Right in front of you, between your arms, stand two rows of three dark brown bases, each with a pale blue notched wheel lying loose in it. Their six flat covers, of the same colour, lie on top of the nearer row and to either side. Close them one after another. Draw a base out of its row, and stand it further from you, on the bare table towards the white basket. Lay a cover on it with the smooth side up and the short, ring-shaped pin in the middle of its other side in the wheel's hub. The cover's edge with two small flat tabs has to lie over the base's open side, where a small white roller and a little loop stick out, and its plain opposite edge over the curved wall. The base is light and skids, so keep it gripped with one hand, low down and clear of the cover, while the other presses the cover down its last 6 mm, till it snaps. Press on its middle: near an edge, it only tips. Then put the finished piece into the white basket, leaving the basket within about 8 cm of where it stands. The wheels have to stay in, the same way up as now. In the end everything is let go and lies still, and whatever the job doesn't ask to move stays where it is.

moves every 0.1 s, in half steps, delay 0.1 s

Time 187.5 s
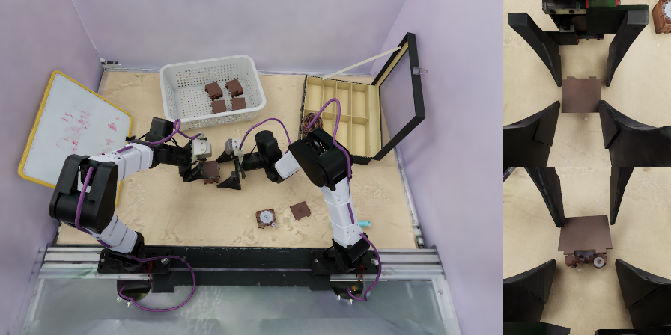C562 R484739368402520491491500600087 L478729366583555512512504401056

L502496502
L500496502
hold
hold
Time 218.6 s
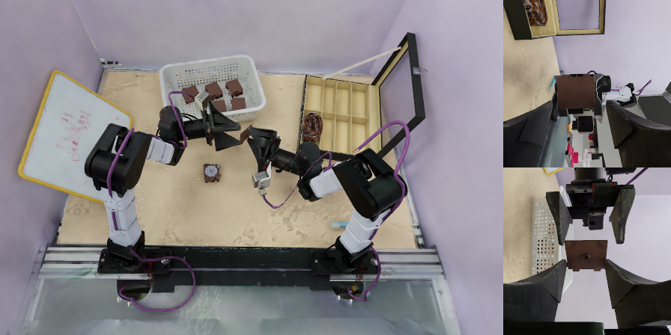C562 R509698379407498538502400499056 L505695379598498519499400497078

L516516506496496502500
L514516505
L512514503
L512514503
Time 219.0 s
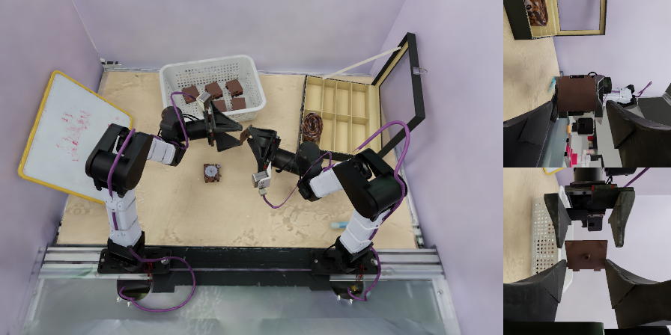C562 R509698379407498538502400499056 L505695379598499520499400498078

L512514503
L512514503496498502460
L508512503498498502460
L504508502498498502460
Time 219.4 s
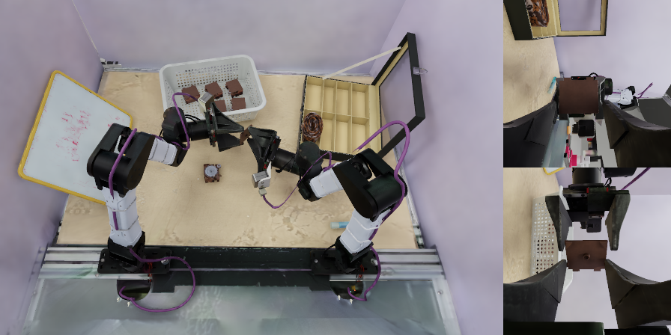C562 R509698379407498538502400499056 L506697379598499521500400499056

L502502500500500500460
R500502500498500500523 L502502502500500500460
R500502500498500500523 L502502502500500500460
R500502500500500500522
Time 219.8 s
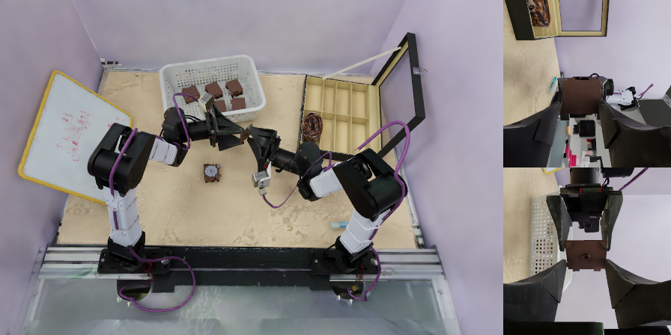C562 R509698380408498538502400498075 L507698380598500522500400500056

R500504498 L500494498
R507504495 L489494505
R513504491 L479496514
R517510488488498501500 L460502516513502509490
